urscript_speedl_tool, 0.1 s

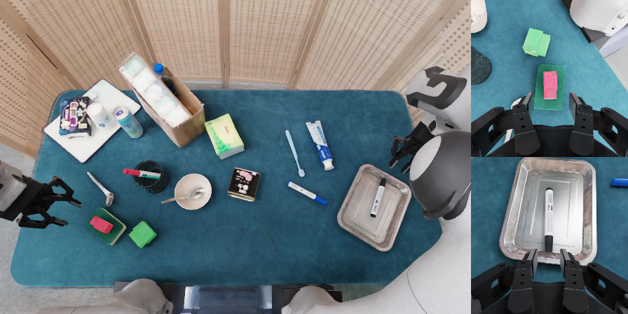R 542 764 266, -23 85 -47, -90 0 44, 30. L -442 701 105, 40 89 -23, -48 -1 -88, 46. Camera 855, 1 93 36, 100 -2 0

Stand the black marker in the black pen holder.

speedl(in_tool([0.001, -0.001, 0.133, 0.00, 0.00, 0.00]), a=5) # right
rq_move(164) # right
speedl(in_tool([0.000, 0.000, 0.000, 0.00, 0.00, 0.00]), a=5) # left
rq_move(118) # left
